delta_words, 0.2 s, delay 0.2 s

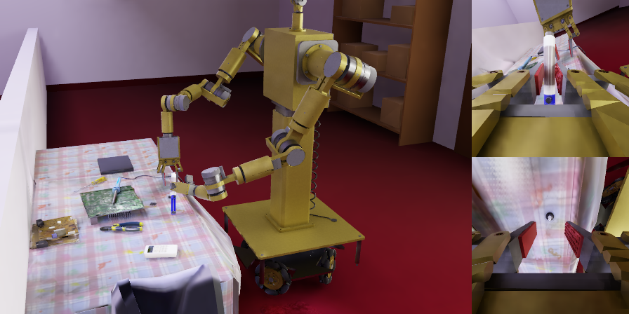R -286 832 1959, 2 99 -15, 97 1 25, 45. L -243 781 1794, -53 26 81, 83 36 43, 18. Base. Camera 907, 0 34 94, 100 0 0

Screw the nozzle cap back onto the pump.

R left 2 down 16 near 1 tipaway 4 tipleft 1 open 1 L close 18 B500500500
